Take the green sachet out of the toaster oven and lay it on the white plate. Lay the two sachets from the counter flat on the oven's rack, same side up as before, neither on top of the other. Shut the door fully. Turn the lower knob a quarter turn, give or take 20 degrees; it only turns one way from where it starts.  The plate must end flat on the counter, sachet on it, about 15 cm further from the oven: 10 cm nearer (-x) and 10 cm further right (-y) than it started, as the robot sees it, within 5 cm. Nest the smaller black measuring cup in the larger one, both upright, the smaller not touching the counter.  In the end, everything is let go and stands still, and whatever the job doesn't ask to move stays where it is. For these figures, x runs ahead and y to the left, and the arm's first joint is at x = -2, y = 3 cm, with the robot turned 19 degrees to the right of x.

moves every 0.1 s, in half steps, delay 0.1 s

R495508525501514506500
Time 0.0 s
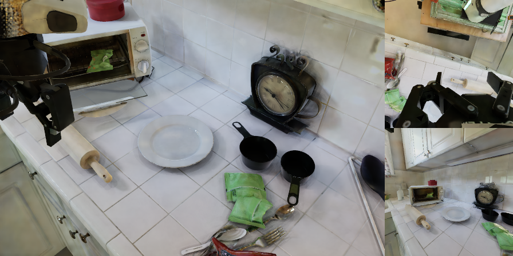C542 R440584345483598498412485545087e351520283

R493518551500528513500
R490524575502540521500
R492530591502546524500
R494528596502548524500
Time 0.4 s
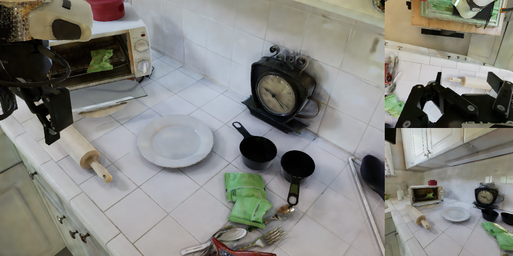C542 R438586351476597502419479555087e353519285

R497526597502550524500
R497522597501550522500
R496520595501550522500
R496520595502550524500
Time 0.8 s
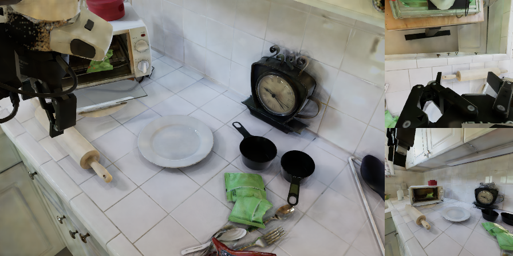C542 R436591363466594510437470571087e359515292

R496520595502550524500
R496520595502552524500
R496522595500552525500
R494522596500550525500
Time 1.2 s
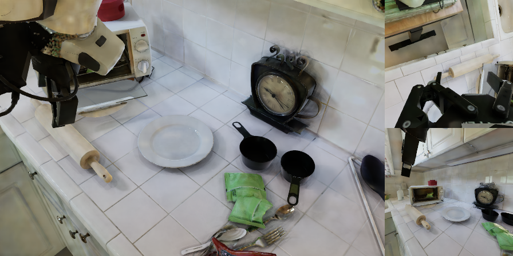C542 R435595376458589520460462583087e364513298

R493526594500550525500
R492528595502550524500
R491528593502550524500
R488528592502552524500
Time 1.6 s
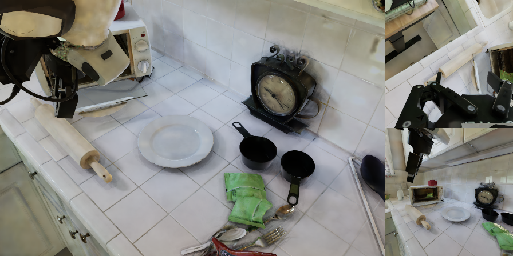C542 R434599389454583531485458589087e368512303

R488528592500552525500
R488528592500552525500
R485528592500550525500
R487530591500550525500
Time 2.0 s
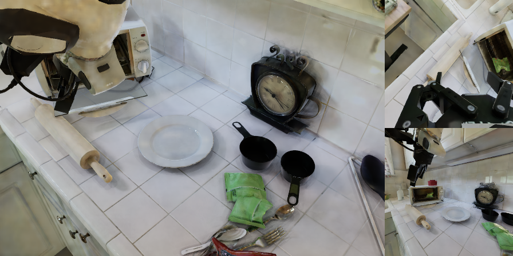C542 R432603402454577544512457589087e371511307

R487530591501550527500
R487530591501552527500
R489530590501552527500
R488530588500552525500
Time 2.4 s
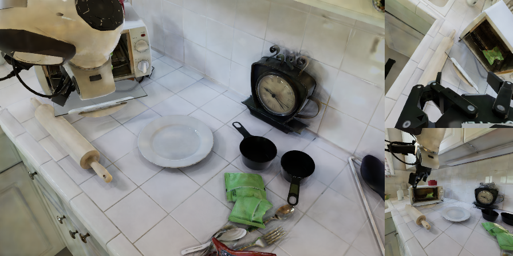C542 R431607415456571555538458583087e373511311

R488530588500550525500
R488528588500550525500
R490530587501550527500
R490530587501550527500
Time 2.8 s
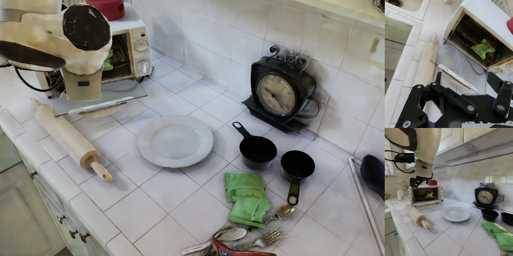C542 R429611427462566565558462572087e375511315

R491532586499550528500
R491532586499550528500
R492532588499552528500
R494530591501552527500
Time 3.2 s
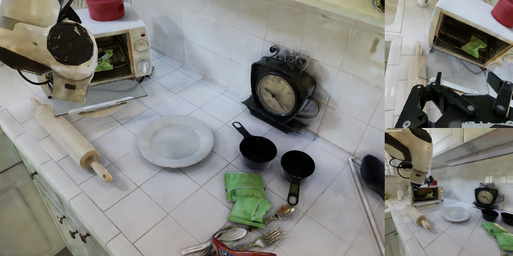C542 R427615439470561574578470556087e377511321

R495530593501550527500
R498530594501550527500
R499530596499550528500
R500530590500548525500
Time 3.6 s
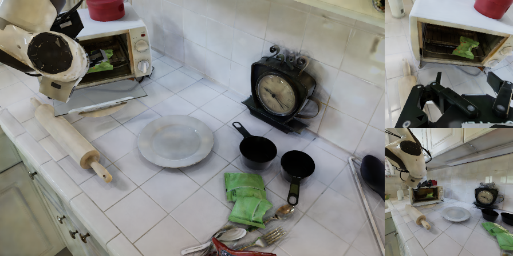C542 R425620452483556581593481532087e380513330

R501528583499542523500
R502524572499536519500
R507518551500526513500
R509514543499522512500
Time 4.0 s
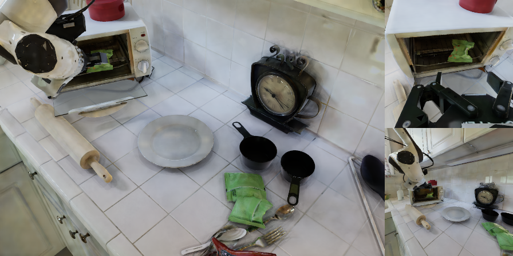C542 R423623463493554584599492513087e382515338

R508510536499520507500
R506508533499518507500
R502508533500516504500
R500508530500514504500
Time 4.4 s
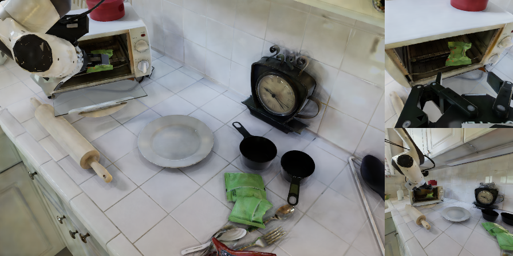C542 R424625467498554584600497505087e383517343

R503510528499514503500
R502510526499514503500
R503508523499512503500
R503506519498508501500
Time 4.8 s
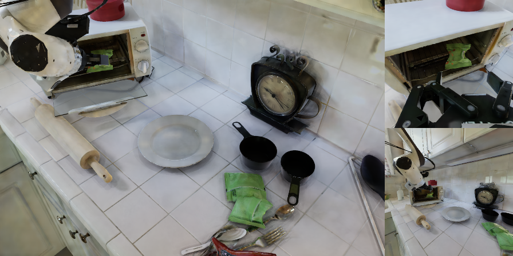C542 R424626470501553585600500499087e383518345

R503504514
R503502510
R502502508
R501500506
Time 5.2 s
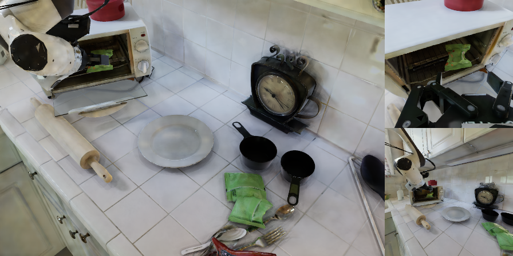C542 R424626472502554584600501497087e383518347

R500500504
R500500504
hold
hold
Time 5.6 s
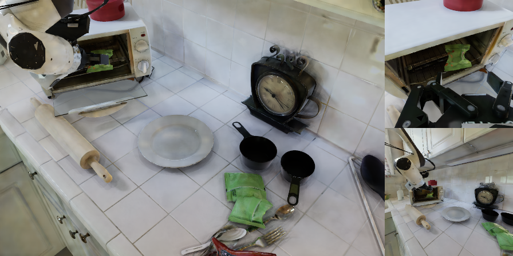C542 R424626472503554584600500496087e383519347

hold
hold
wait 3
R501512522
R501526545
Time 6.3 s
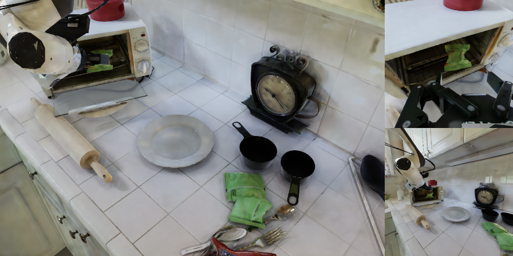C542 R424627472503554584600500496087e383519347

R501540565
R501552579
R503556582
R505556581
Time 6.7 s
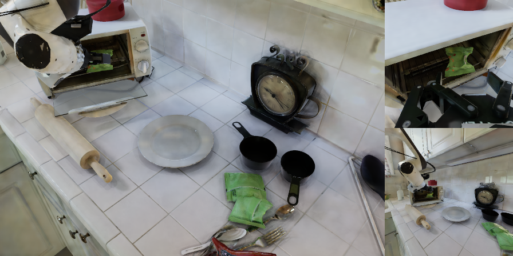C542 R423630480503554584600500496087e385523354

R508540562
R509534554
R511528546
R509524543
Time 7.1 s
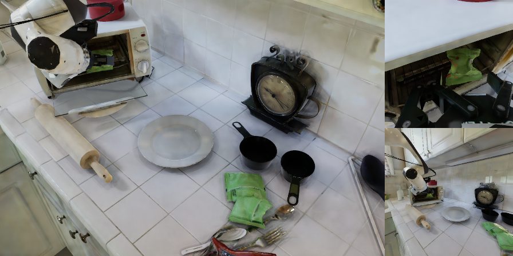C542 R423637489503554584600501496087e388529363

R508518532
R508516528
R507514526
R508512523
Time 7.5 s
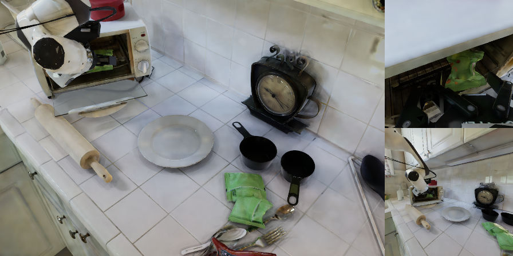C542 R424640493503554584600501496087e389532367

R507512521
R507514521
R506514520
R505512518
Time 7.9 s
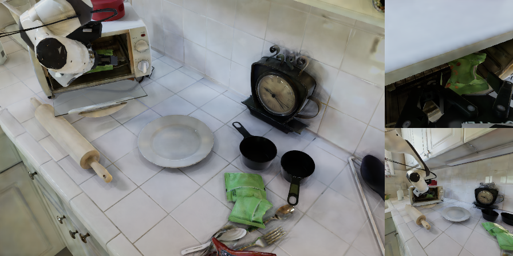C542 R424641496503554584600500496087e389534369

R505508513
R505506509
R505502504
R505500502
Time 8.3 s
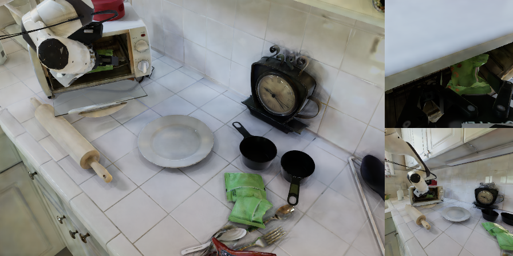C542 R424643498503554584600500496087e389536371

R505500502
R505500502
hold
hold
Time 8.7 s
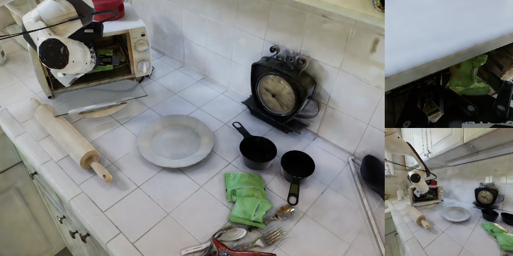C542 R425642498503554584600500496087e389536371

hold
hold
hold
hold
R500500500501502502460
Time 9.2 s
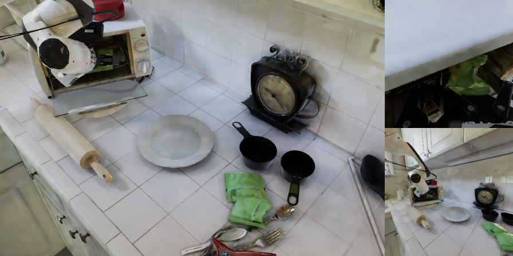C542 R425643498504554584600500496087e389536371

R499500498501502502460
R499500498501500502460
R499500498500500500460
R499500498500500500460
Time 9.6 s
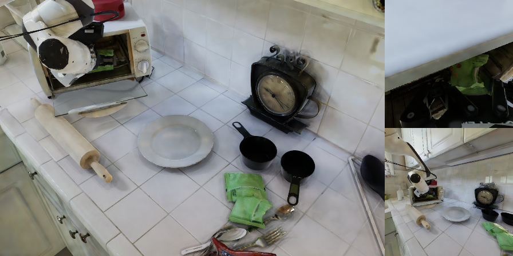C542 R425643498504554584600500495062e389536371

R499500498500500500460
R499500498500500500460
R499500498500500500460
hold
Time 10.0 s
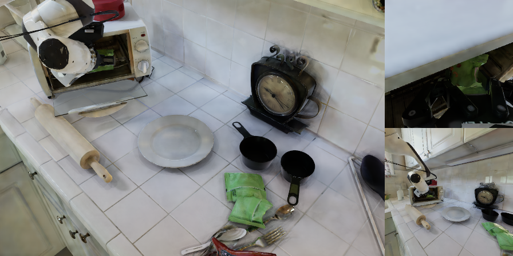C542 R425643498504554584600500495058e389536371

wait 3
R498486483
R497470470
R495462444
R494452421
R494448404
R493446393
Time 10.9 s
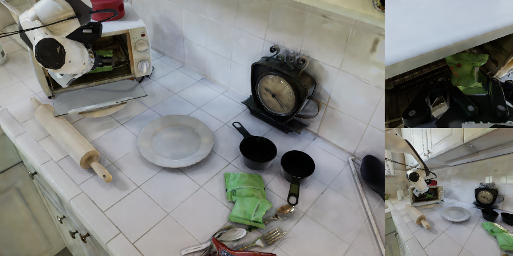C542 R425641493505555583600500494058e388533368

R493446388
R493448388504496500490
R500452394506494499490
R506456400506494499490
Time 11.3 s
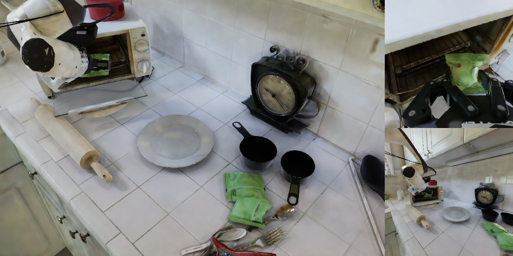C542 R425636479506557582600501493058e386525358

R518466406506492499490
R528472412504492498490
R542482421504492500490
R550488428503494501490
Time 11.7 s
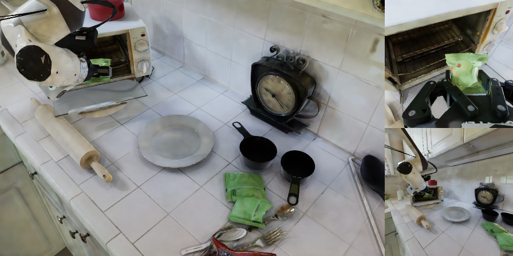C542 R430634467506557582600499493058e385520349

R557492433504494503490
R561496436502494504490
R563498439502494504490
R562498442502494504490
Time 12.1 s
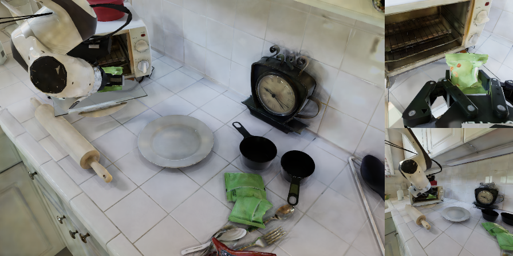C542 R441635457507557582600499493058e387519345

R562498442502494504490
R561500445500494504490
R563502444500496504490
R561504445500496504490
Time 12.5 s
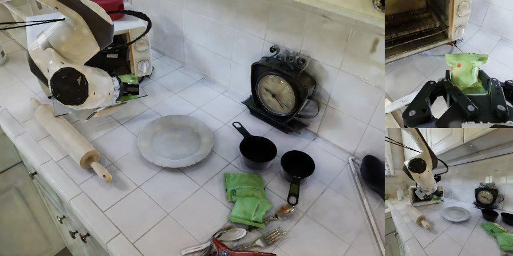C542 R453637448507558581600499492058e390519343

R562506447500494504490
R563510448500494504490
R566514449498494505490
R569516450498494505490
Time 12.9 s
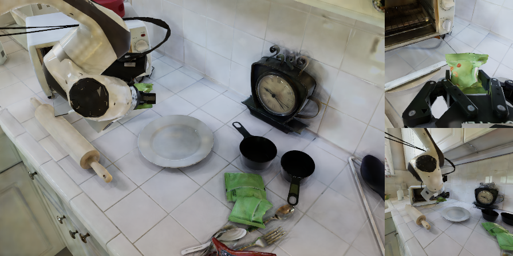C542 R463638441507559581600498492058e393519342

R569516452498494505490
R573516454499494503490
R551510473500494504490
R546510476500494504490
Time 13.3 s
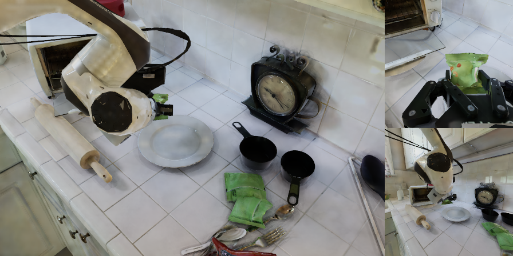C542 R475640431507560580600499492058e398520341

R542510480498494505490
R540508481498494505490
R529506487500494504490
R526506489500494504490
